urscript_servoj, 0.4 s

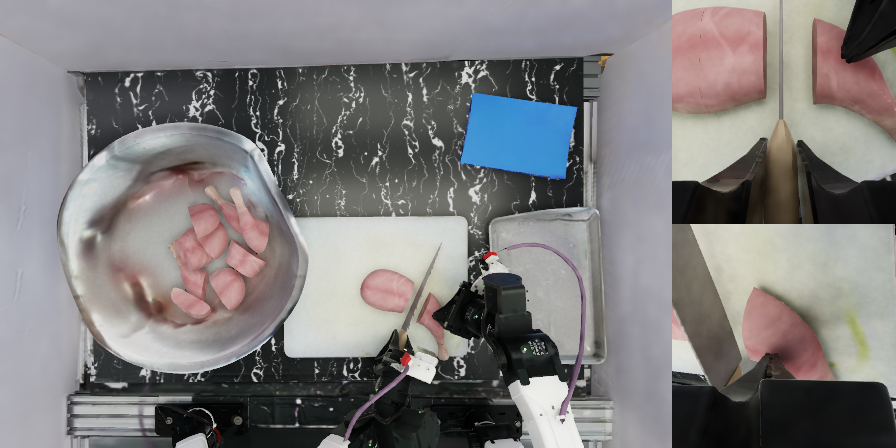R joints 6 89 54 -46 -17 32, 254 -211 57, 12 30 -95, -38 -87 -32, 0. L joints -77 116 72 -5 -43 -35, 200 -131 50, 77 -32 -55, -39 -92 -1, 20. Camera 455 0 852, -2 1 -100, 0 -100 -1
servoj([0.1076, 1.5476, 0.9371, -0.7980, -0.2989, 0.5608]) # right
rq_move(255) # right
servoj([-1.3474, 2.0195, 1.2516, -0.0822, -0.7544, -0.6161]) # left
rq_move(197) # left

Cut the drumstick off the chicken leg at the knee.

servoj([0.1116, 1.5631, 0.9219, -0.7969, -0.2759, 0.5516]) # right
rq_move(254) # right
servoj([-1.4012, 1.9282, 1.3176, -0.2841, -0.7905, -0.6689]) # left
rq_move(255) # left
